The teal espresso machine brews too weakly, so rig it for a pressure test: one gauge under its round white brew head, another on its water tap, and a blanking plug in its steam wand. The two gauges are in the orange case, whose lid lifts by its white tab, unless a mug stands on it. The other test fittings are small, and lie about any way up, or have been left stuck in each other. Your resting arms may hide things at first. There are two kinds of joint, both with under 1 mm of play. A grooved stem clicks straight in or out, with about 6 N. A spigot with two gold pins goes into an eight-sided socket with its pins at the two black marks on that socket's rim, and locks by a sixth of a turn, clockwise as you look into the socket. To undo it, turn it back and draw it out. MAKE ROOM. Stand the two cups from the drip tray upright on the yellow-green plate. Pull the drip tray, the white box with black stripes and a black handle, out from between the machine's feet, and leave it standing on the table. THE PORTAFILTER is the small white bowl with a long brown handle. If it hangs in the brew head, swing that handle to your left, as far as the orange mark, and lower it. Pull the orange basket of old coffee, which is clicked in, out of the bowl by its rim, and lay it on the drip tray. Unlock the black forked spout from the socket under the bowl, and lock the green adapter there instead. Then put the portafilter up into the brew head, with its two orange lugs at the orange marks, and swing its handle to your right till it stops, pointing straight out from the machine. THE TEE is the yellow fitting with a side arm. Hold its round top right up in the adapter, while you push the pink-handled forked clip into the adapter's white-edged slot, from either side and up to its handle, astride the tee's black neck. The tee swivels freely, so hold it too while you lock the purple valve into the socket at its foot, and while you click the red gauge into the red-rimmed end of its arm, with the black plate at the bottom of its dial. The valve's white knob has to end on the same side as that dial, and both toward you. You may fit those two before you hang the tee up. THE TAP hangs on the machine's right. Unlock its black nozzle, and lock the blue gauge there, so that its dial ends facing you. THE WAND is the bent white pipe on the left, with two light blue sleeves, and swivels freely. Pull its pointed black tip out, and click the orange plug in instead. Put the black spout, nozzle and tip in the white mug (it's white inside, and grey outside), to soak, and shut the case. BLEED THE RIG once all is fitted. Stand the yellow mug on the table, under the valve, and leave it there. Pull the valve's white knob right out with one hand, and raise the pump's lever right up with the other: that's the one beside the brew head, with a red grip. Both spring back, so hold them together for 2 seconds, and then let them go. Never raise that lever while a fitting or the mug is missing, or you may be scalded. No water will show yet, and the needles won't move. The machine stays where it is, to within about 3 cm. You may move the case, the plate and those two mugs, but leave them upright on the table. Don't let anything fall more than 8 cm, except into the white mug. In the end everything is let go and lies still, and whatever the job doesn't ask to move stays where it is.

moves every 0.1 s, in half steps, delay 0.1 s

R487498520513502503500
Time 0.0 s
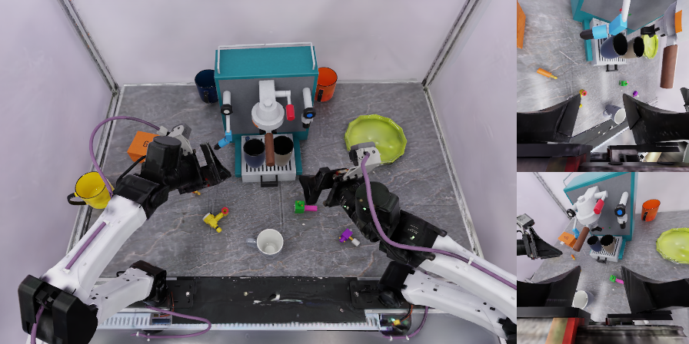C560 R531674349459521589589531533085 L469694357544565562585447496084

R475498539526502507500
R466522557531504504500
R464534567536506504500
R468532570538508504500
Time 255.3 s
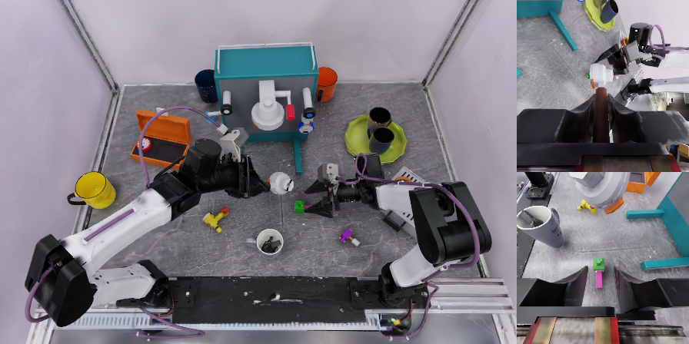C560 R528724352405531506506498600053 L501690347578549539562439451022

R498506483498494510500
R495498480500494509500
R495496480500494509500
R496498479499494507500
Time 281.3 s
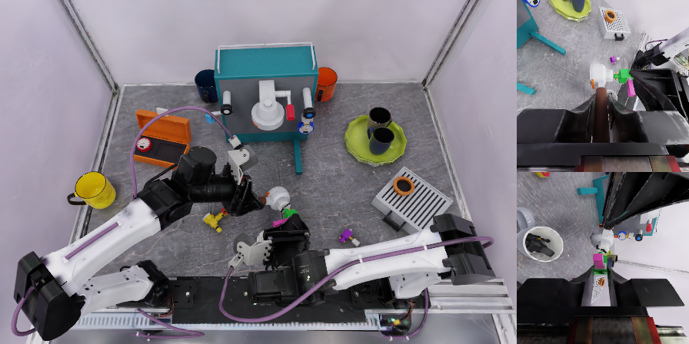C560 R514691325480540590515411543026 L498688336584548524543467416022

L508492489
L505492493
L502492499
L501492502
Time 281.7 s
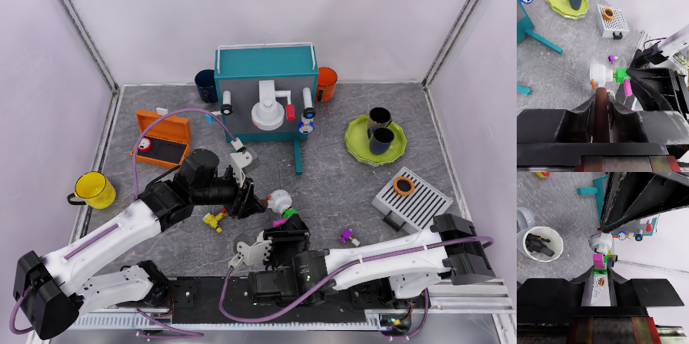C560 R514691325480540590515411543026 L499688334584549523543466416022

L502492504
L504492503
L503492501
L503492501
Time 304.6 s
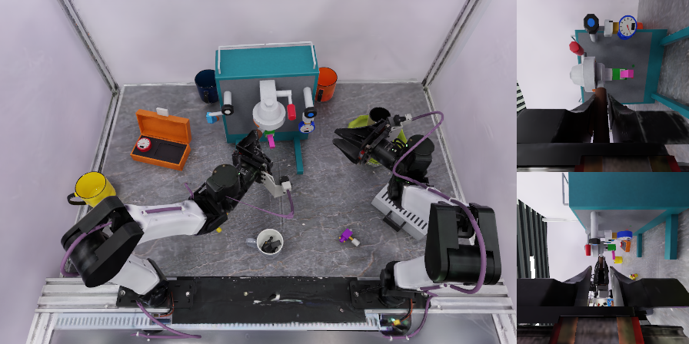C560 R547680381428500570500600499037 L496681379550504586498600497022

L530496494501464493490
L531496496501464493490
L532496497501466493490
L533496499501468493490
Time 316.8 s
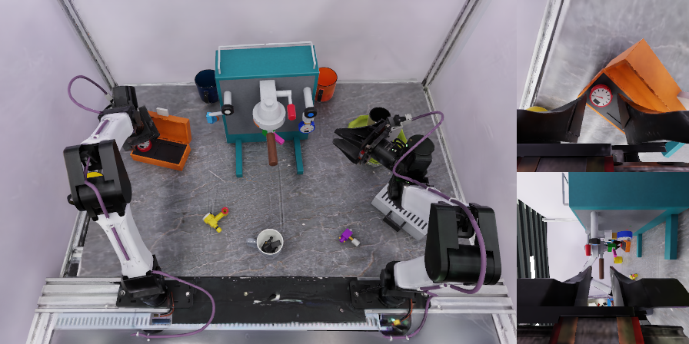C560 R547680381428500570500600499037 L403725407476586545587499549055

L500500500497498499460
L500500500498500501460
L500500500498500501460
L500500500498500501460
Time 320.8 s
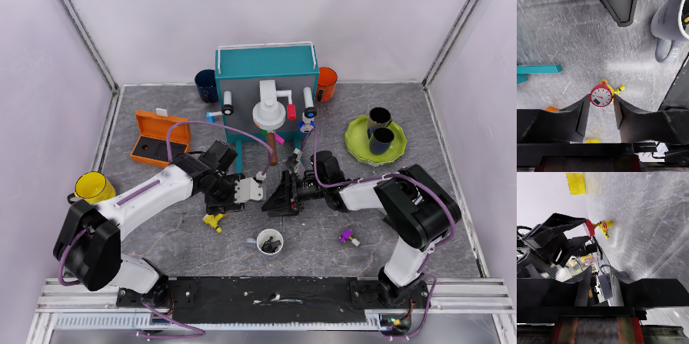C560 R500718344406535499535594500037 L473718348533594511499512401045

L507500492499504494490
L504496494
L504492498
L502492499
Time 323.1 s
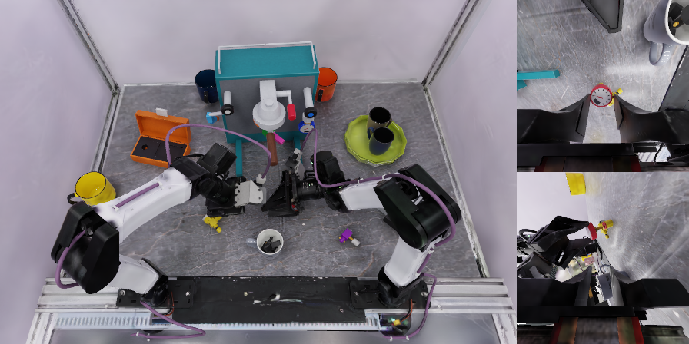C560 R500718344406535499535594500037 L475719346537592509496511401045

L498504501
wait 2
L496506502
L496510502
L495514503
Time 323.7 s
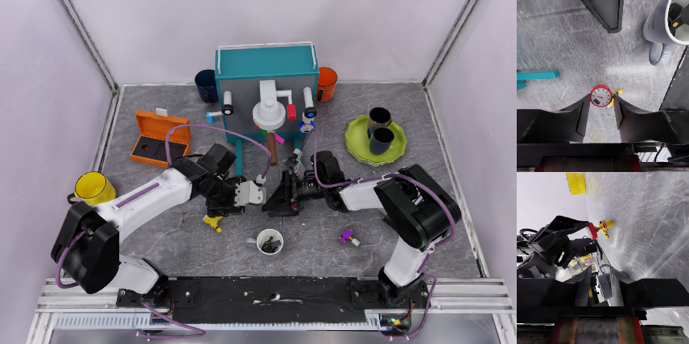C560 R500718344406535499535594500037 L475719346538592509496511401045

L495514503
L497512504
L499508503
L501504502
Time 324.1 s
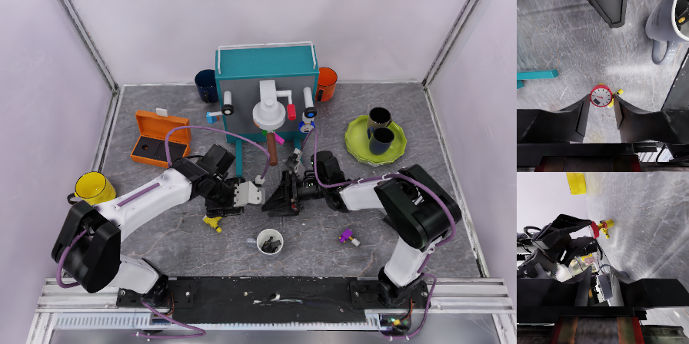C560 R500717344406534499534594500037 L474721346538592509497511401045

L498504501
L498504501
hold
hold
hold
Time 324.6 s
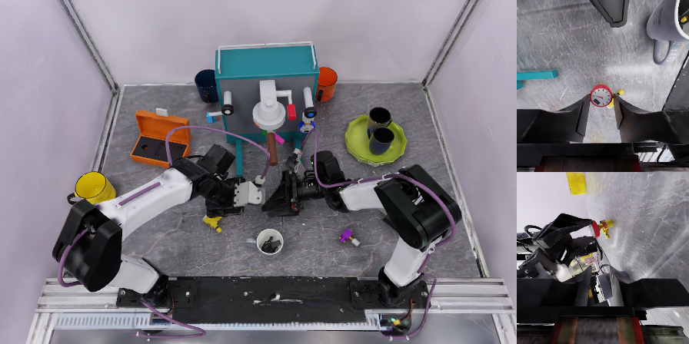C560 R500717344406534499534594500037 L474721347537592509496511401045

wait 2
L499502498
L496506497
L495510498
L495512498
L495512498
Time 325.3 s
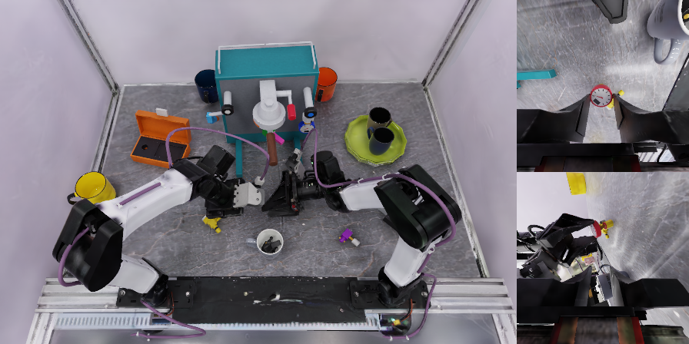C560 R500717344406534499534594500037 L473723346537592509496511401045

L496514500501500502490
L497510499
L496508497
L496506497
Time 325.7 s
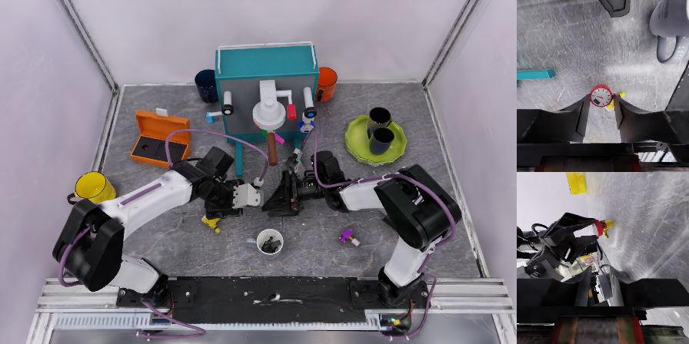C560 R500717344406534499534594500037 L473724346537592509497511401045

L496504497
L496504497
L496504497
L496504497
L496504497
L496502497
L496502497
hold
hold
L497502499
L497502499
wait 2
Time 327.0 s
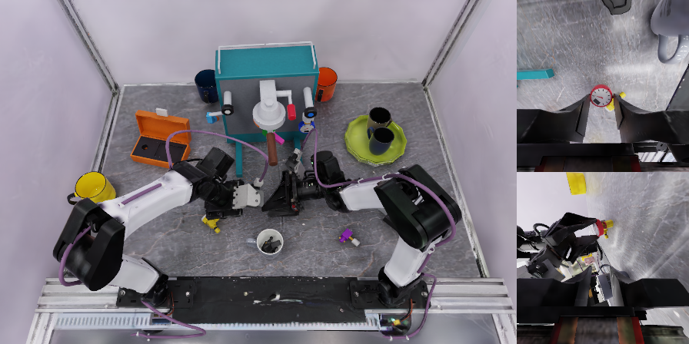C560 R500717344406534499534594500037 L473725346537592509497511401045

hold
L498500492488504495490
L498500487479510488490
L497498490473510487490
L499492498471508483490
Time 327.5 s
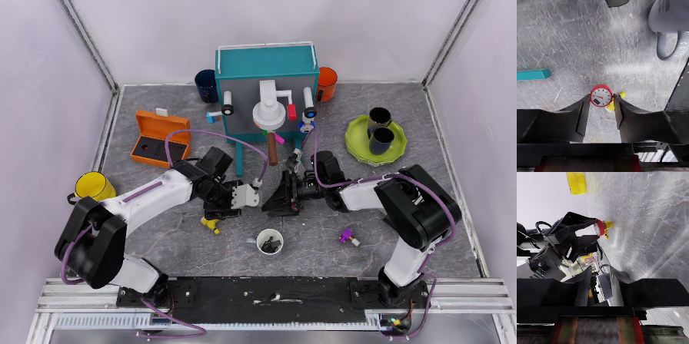C560 R500717344406534499534594500037 L472725346538592505496507400045

L498496501476506487490
L496500500479504493490
L494504496486502498490
L490508494490502503490
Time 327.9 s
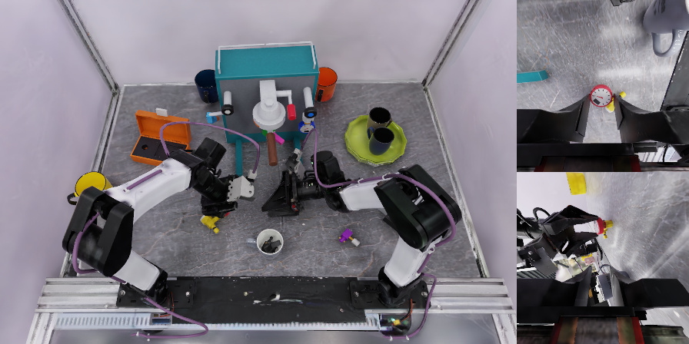C560 R500717344406534499534594500037 L471725347543590495495497400045

L488512490491500504490
L487516488490500507490
L484520486488500508490
L480524483487500509490
L479528479487500511490
L475532477486500512490
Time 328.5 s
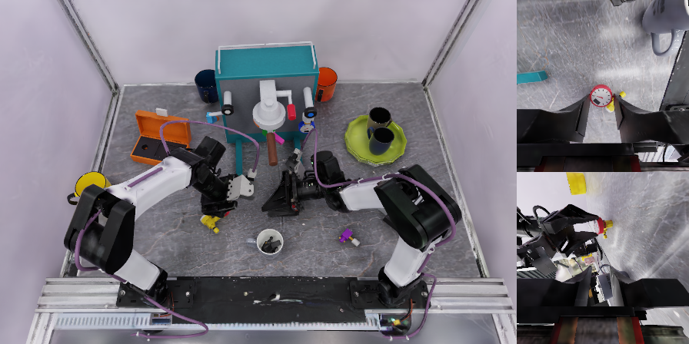C560 R500717344406534499534594500037 L471725347543590494494496400045

L475532477486500512490
L475532477486500512490
L475530477486500512490
L477530476486500512490
L477530476486500512490
L477532476486500512490
L477532476486500512490
L477532476486500512490
L481526480489500510490
L486520485490500507490
L490516489494500505490
L494510492495500503490
L498504496496500502490
L502500499499500498490
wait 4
L502498499
L503498501499500498490
L503498501499500498514
L504498503499500498512
L503498501499500498512
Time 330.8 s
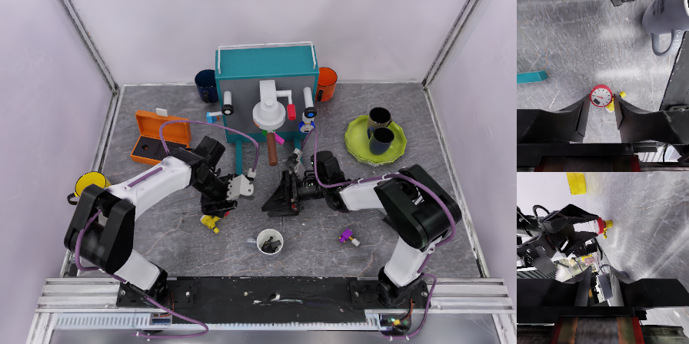C560 R500717344406534499534594500037 L471725347544590494495496400050

L504496503
L504492504
L504492504
L504492504
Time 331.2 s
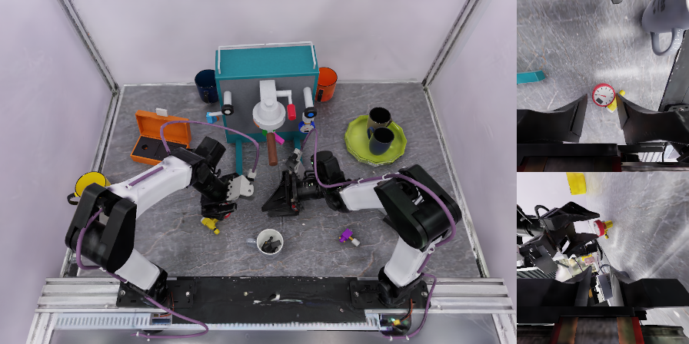C560 R500717344406534499534594500037 L471726347543590493495495400056

L504492504
L504492504
L504492504
L504492504
L504494504
L504494504
L504494504
L504494504
L504494504
L504494504
L504494504
L502496504
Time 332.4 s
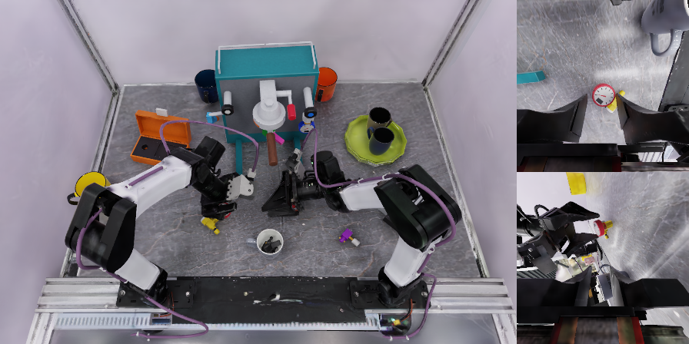C560 R500717344406534499534594500037 L471726347544590493495495400056

L501496502
hold
hold
R508496494499508489537 L487478496498500501500
R517494485498514479537 L474460488496500504500
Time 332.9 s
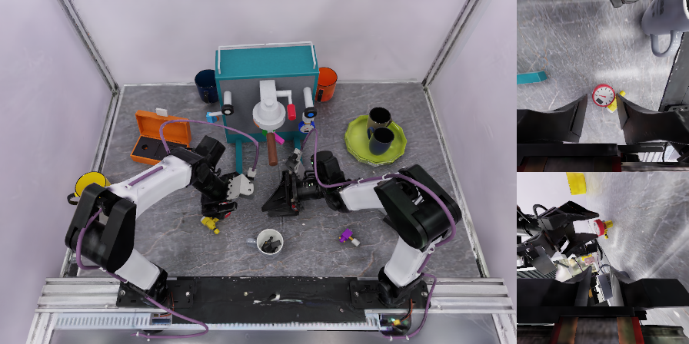C560 R500717344406534499534594500042 L471725347544589493495495400056

R520484481501516475527 L458446501497488504500
R519482479503516474500 L449444510498478505500
R520492481502516472500 L434452533498458505500
R520504481498518470500 L426460553497444508500
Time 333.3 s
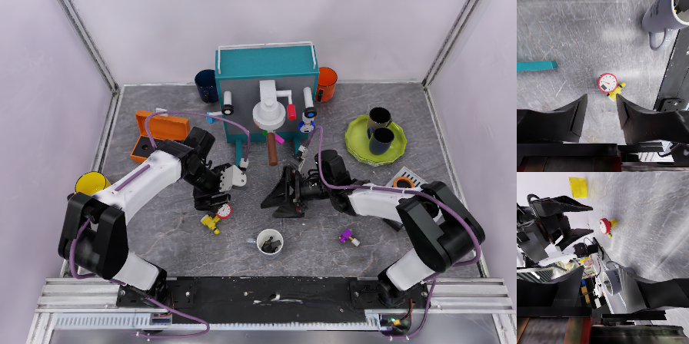C560 R502710342408539506539592503073 L467716350545589498501498400056

R521506483497520468500 L420460578496434509500
R521504483498520470500 L419460592496430509500
R519502488500520469500 L424466598495434507460
R519500493503520470500 L427478595492438506460
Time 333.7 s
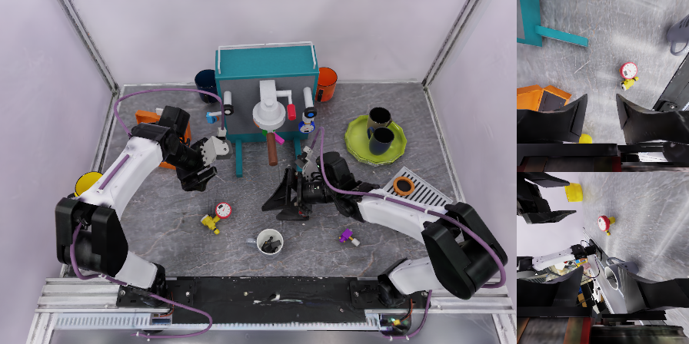C560 R503707339412546512547588503073 L458707362545588513526501404056

R516498496503522470500 L434486591489440505471
R514492502504524469500 L437486592491442504500
R513486507508528467500 L437488598491442504500
R513484509509532464500 L437492601493440504500
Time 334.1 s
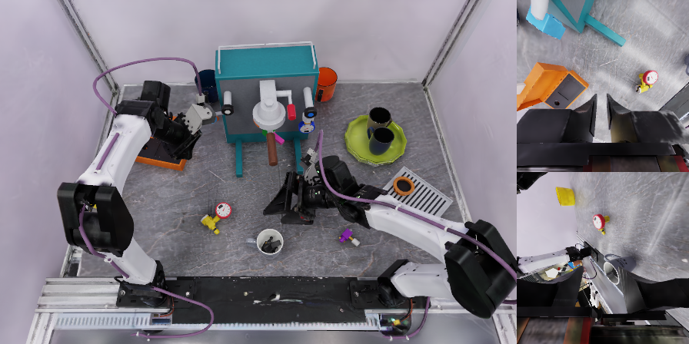C560 R505705336419555519556582502073 L448700378540588526552502415017

R513486513510538462500 L434498609492438502500
R517488516513542458500 L431502613494436501500
R511490521515546454500 L429508618495434498500
R508490525520550450500 L428514619495434498500
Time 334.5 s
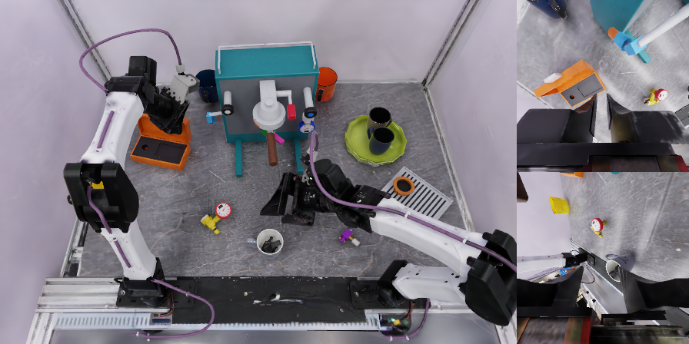C560 R504701334431565532569573502073 L439695399532586539575502434017

R496492529522550451500 L432524610496438497500
R489504532521550449500 L437530603497442499500
R484524535520550450500 L445540583497450499500
R480530537520548450500 L449540577499454498500
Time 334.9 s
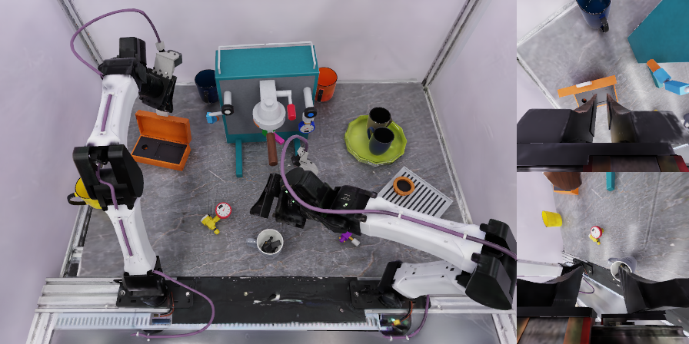C560 R499697334448572547581559499073 L430694416524584548589501455017

R477534538521546453500 L458540559497464499500
R473534540524544454500 L461538551500470500500
R470538542525542456500 L472532534499478503500
R469542540525538456500 L480530519497486504500
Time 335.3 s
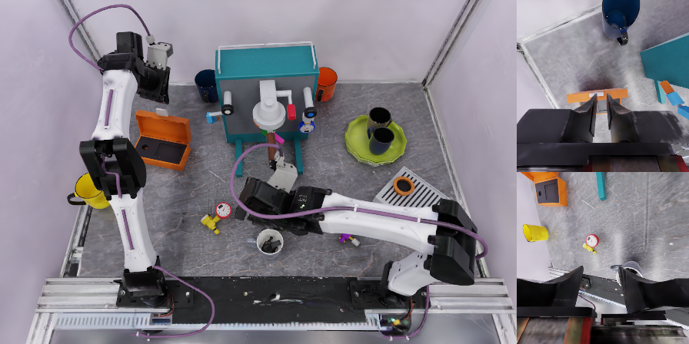C560 R491700335467576556589545491073 L426696424519583552594499467017

R469544540523536457500 L487522518498490505500
R470544539524534459500 L488522517500490504500
R473540536523530462500 L487526515498490505500
R479540533521526462500 L487530511496490504500
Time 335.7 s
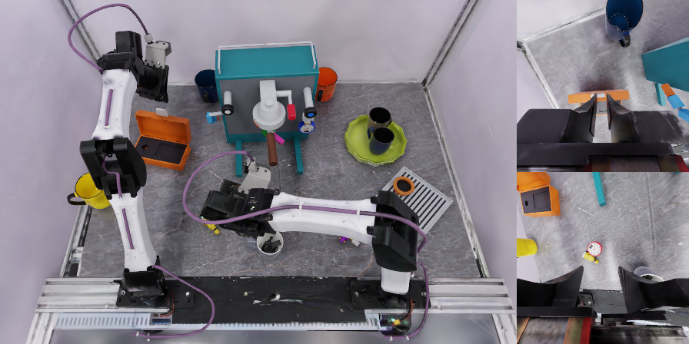C560 R479707339488575565593531482073 L425696426518583553595499470017

R486538530521522465500 L489530510496492504500
R487534529521520465500 L493524508
R487532527519518470500 L496510506
R483528524517514476500 L500494504
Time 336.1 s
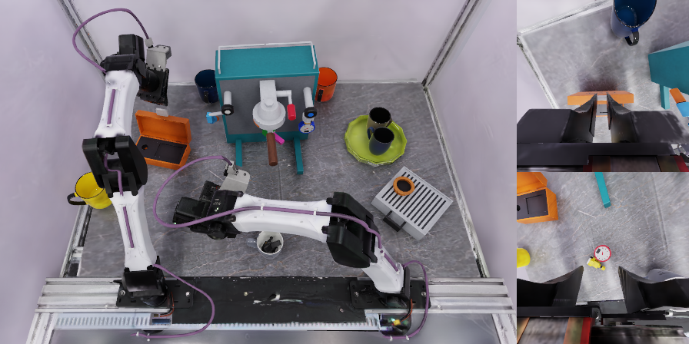C560 R470713342499573568594523475073 L423701426514585551596500474017

R500520518516510479500 L504492503
R517512516515508481500 L503492501
R529504513513506482500 L502492499
R526502512514506484500 L501494497
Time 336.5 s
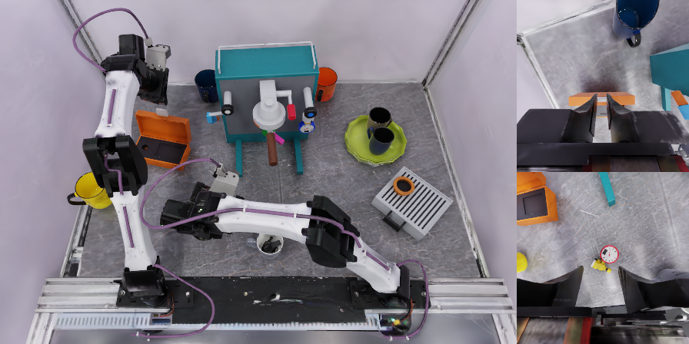C560 R466716343504572569594521473073 L423701427513585552597501474017

R524502513514504484500 L503494496
R524502513514504484500 L504494498
R519502511513504485500 L501494497
R513504509510504488500 L501494497
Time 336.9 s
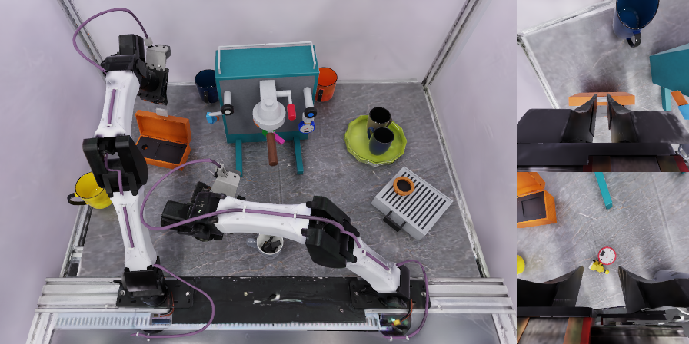C560 R467715344506571570594519472073 L423701427513585552597501474017

R509502509507502492500 L501494497
R507500505 L504494498
R504496503 L504494498
L501494497
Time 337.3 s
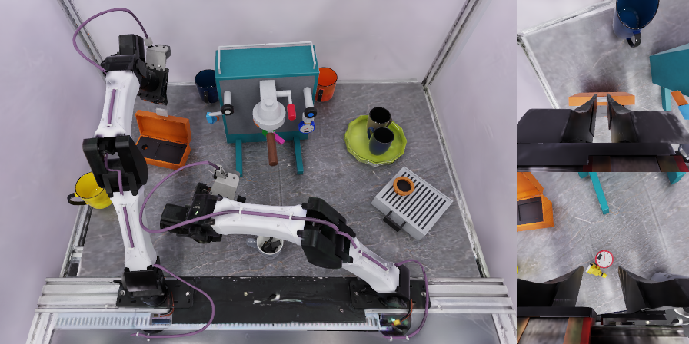C560 R469716345511567573595516472073 L423701427513585552597501474017

L501494497
L501494497
L501494497
L501494497
L501496497
L502496499
L501496497
L501496497
L501496497
hold
